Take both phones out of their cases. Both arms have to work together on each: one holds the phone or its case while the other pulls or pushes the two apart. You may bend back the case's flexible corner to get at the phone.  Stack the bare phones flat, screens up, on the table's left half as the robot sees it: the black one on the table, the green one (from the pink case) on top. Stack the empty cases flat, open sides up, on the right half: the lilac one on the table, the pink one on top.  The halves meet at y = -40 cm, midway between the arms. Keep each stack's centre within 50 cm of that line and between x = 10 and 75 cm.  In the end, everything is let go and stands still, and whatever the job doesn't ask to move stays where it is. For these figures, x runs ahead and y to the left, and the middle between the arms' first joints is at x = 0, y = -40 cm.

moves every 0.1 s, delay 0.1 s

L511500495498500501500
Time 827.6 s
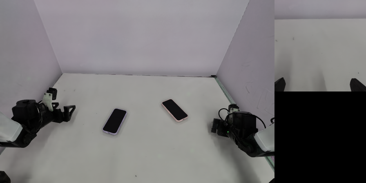C542 R607642356526558577404505529095 L414626373528534590596492473095

L522501490497501501500
L533501484496501502500
L538497481497500501500
L532497483497497501500
L529499483497496501500
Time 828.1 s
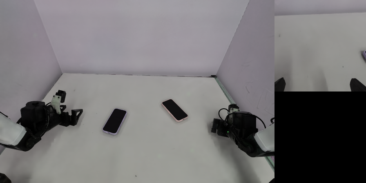C542 R607642356526558577404505529095 L426627368532538587594493468095

L528501483496495501500
L526502483496495501500
L527502483496494501500
L528502484497494501500
L527500487498494500500
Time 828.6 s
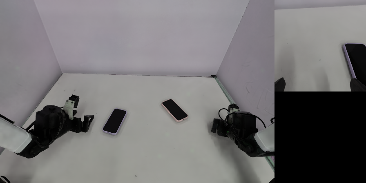C542 R607642356526558577404505529095 L441628359533544584594495466095

L529498489498494500500
L531497492499493499500
L531497493499493499500
L530502492498494500500
L524505493498493501500
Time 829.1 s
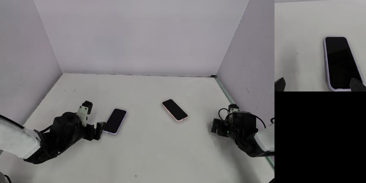C542 R607642356526558577404505529095 L455630351533547582594495465095

L522504494498494501500
L519503496499494500500
L512500499500494500500
L510500501500495500500
L509499501500495500500
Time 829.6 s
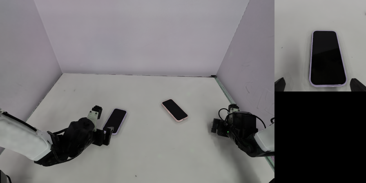C542 R607642356526558577404505529095 L463633347531551581594496467095

L510499501500496499500
L511498500500497499500
L510499500500497499500
L510498501500497500500
L511498501
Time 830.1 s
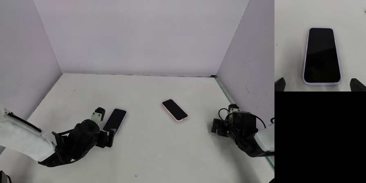C542 R607642356526558577404505529095 L466634346530552580594496467095

L508497502
L505497503500497500500
L502497504500497500500
L502496505501497499500
L503495505501497499500
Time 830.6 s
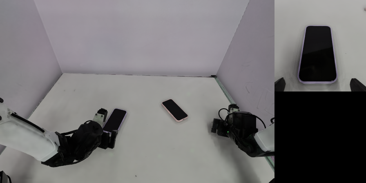C542 R607642356526558577404505529095 L467635345529554579595496468095

L503494505502497499500
L503495504
L501497503
hold
hold
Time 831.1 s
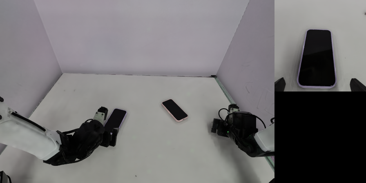C542 R607642356526558577404505529095 L468634346528552581595496470095

hold
hold
hold
L503506505499503501500
L504512510498504503500
L504511510498504503500
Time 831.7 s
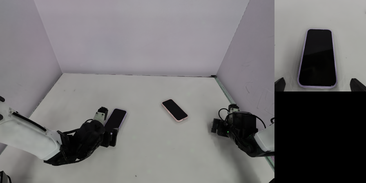C542 R607642356526558577404505529095 L468635346527553581595497470095

L506511510498504502500
L506508510498504500500
L507508509498504500500
L505508508499503500500
L506505507499503500500
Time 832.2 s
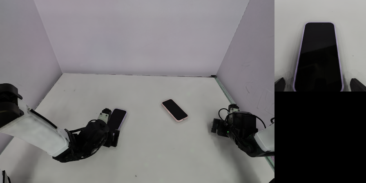C542 R607642356526558577404505529095 L469641349525557578595501469095

L506503506500503499500
L505502507500503499500
L504504507
L504503507499503499500
L505502507
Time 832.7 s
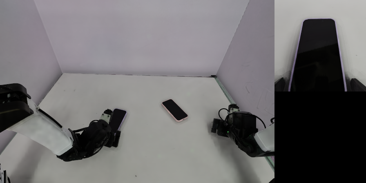C542 R607642356526558577404505529095 L470644350524558577595502469095

L504500505
L503501504
L502500503
L502500503
L502500503
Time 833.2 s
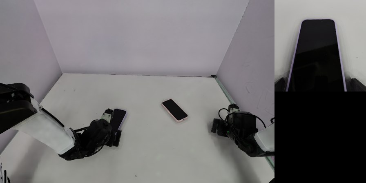C542 R607642356526558577404505529095 L470644351525559577595501469095

L502500503
L502500502
hold
hold
hold
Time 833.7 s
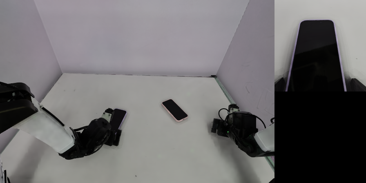C542 R607642356526558577404505529095 L471644352527559576594501467095

hold
hold
hold
R499491500495504504500 L499500500500499501460
R499483499491508509500 L499500500500499501460
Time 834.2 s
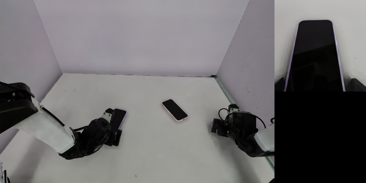C542 R607642356526559577404505529095 L471644352527559576594501466088

R493467501489511512500 L499500500500499501460
R488457501488513514500 L500500500500499500460
R487471493485511512500 L499500500500499500460
R482484484480512511500 L499500500500499501460
R479491479478514510500
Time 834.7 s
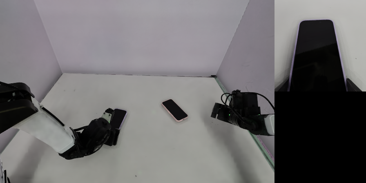C542 R603626361524566572407493537095 L471644352527559576594501466076

R478490481481513509500
R475485485484514509500 L499493500
R474490484483515509500 L499485500
R476494485484514507500 L499482500
R471495487484514508500 L498470500
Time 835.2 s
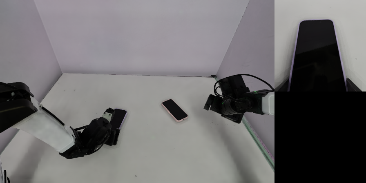C542 R591620360520580556413488548095 L471644352526560576594502466076

R469496486484515508500 L499457501
R472496488485514507500 L501453502502500497490
R467497488485514508500 L505449504504500495490
R466499487484515509500 L506452505504500495490
R468499487486513509500 L505461503503500496490
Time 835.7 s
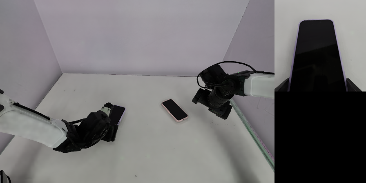C542 R577617360517589542421487560095 L469634351524562575594504466076

R464500488485513510500 L505469503503500496490
R463501486485513510500 L505475503503500495490
R466501488486512509500 L505479504504500495490
R467502488486511508500 L507479505504500494490
R472503486486511507500 L508477505505500493490
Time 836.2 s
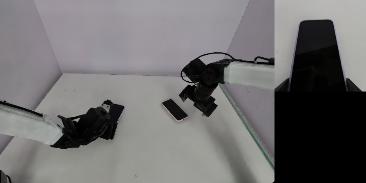C542 R562616360509595528431485571095 L469631350523564574594506466076

R475501488488510506500 L509477506505500493490
R478502488489508505500 L509478506505500493490
R483501488490507504500 L507482505504500494490
R486501489490507504500 L505490503503500496490
R489500490491506504500 L503496502
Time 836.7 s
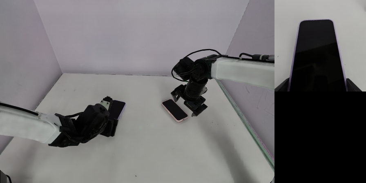C542 R552617360502598519440486579095 L470626352525560576594503466076

R489501490491506504500 L502499501
R490500490491505504500
R489500491491506504500
R490500491491505503500 L499502500
R494500491492504502500 L499503500
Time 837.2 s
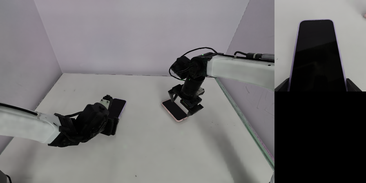C542 R548617360497599513446488583095 L471625352527559577594501466076

R497500490494503500500 L499503499
R499500490495502499500 L499503499
R500500491496501499500 L498503499
R500500492496500499500 L498503499
R500500492496500499500 L498503499
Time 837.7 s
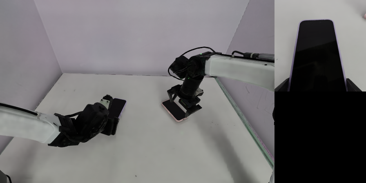C542 R547617359495599510448489585095 L471625352527558577594501466076

R500499493497500499500 L499503499
R500499495 L498503499
R500500497 L498503499
L498503499
L499503499
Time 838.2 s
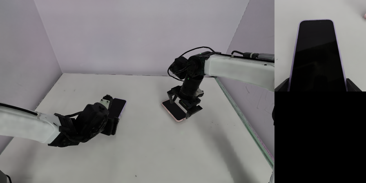C542 R547617357496600507448492585095 L471625352527558577594501466076

L499503499
L499503499
L508502497499505501490
L518502494499511501490
L533501491499515501490
L546499489500518500490
L551496489500518499490
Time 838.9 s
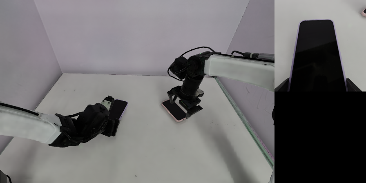C542 R547617357496600506448492585095 L473626351530560574592502462076

L556491490501518498490
L556488491501517497490
L553489492501516497490
L554491490501517498490
L553493489500518499490
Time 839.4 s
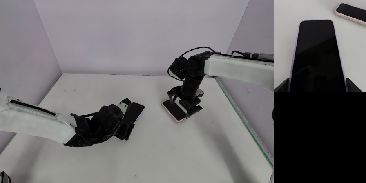C542 R547617357496600506448492585095 L490626347542560568584502446076

L551494490500517499490
L552494490500517499490
L553495490500518500490
L550497490499517500490
L548497491499517500490
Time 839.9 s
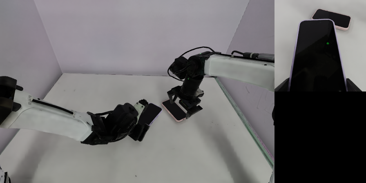C542 R547617357496600506448492585095 L508625346554558561575501433076

L542498492499516500490
L538498494499515501490
L534498494499514501490
L529497493499512501490
L525497494499512500490
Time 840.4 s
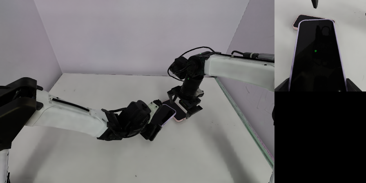C542 R547617357496600506448492585095 L520625346560559554566501425076

L522497494499512500490
L520497495499512500490
L519497496499512499490
L519496497499512499490
L519496497500512499490
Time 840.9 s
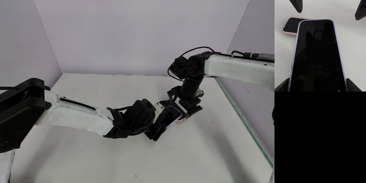C542 R547617357496600506448492585095 L525626345564560548559502419076

L516495499500510499490
L511494500500508499490
L508494500499506499490
L507493501499505498490
L507493501499504498490
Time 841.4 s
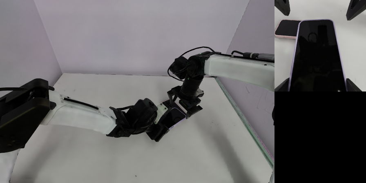C542 R547617357496600506448492585095 L528626344567560544554502416076

L507493501500504498490
L506493501500503498490
L504496500
L502499499
hold
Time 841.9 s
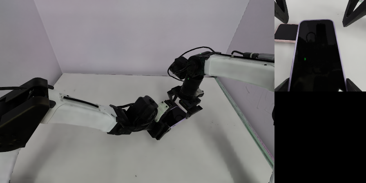C542 R547617357496600506448492585095 L530624345569559542552501414076

hold
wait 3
R497503499499498499500
R494506499499497499500
R495511499498497498500
R495513498497497498500
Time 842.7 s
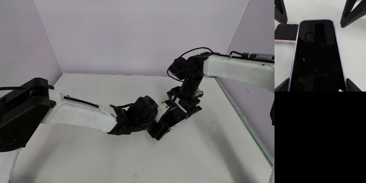C542 R547618357497600505448494585095 L530625344569559541551500414076

R496510498498497498500
R497509499498497498500
R497507499499497499500
R497505499
R497506499499497499500
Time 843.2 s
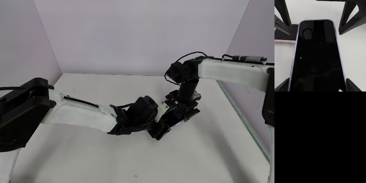C542 R547623357499600502447498585095 L530625344569559541551500414076

R497507498498498499500
R498509497498498498500
R498507497498498498500
R498503498
R498502498
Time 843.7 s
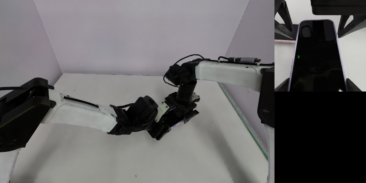C542 R547626357500600499447501585095 L530625344569559541551500414076

R497501498
R497500498
R497500498
R498500498
R498500498
R498500498
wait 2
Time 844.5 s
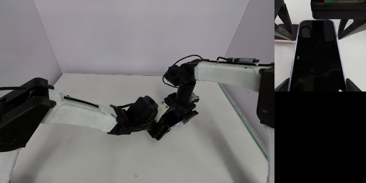C542 R546626356500600499446501584095 L530625344569559541551500414076

hold
hold
hold
R501500500500500500460
R501500500500500500460
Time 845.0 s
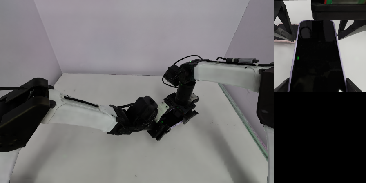C542 R546626356501600499446501584088 L530625344569559541551500414076

R501500500500500500460
R501500500500500500460
R501500500500500500460
R501500500500500500460
L500500500500500500520
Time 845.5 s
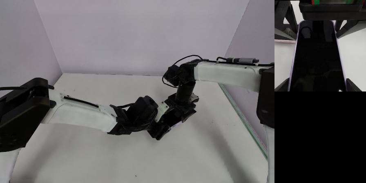C542 R546626356501600499446501584075 L530625344569559542551500414076

L500500500500500500520
L500500500500500500519
L499502500
L498503499
L498503499
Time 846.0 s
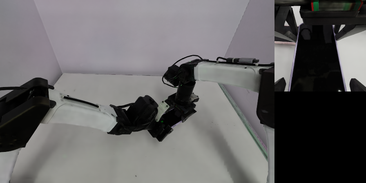C542 R546626356501600500445501584075 L530624345570558542551500414094

L498504499
L496498498502500499500
L494493497505500497500
L494482495510500493500
L493472493514500490500
L501459497518499486500
L510449499520499483500
R503500500498506503490 L517452500521499483500
